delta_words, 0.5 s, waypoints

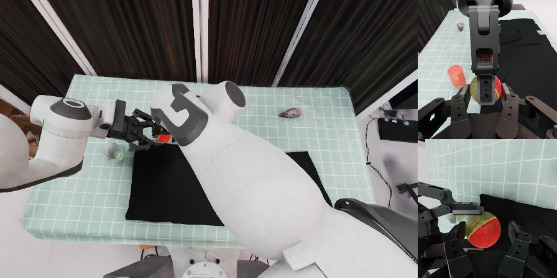R -136 735 292, -61 79 -1, 79 61 0, 61. L -158 726 293, 83 56 1, 1 0 -100, 43. Camera 864, 1 93 36, 100 -1 0

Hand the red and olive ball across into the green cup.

R right 80 away 20 tipaway 3 ccw 6 tipright 15 open 4 L left 21 down 3 near 5 tipleft 8 close 40
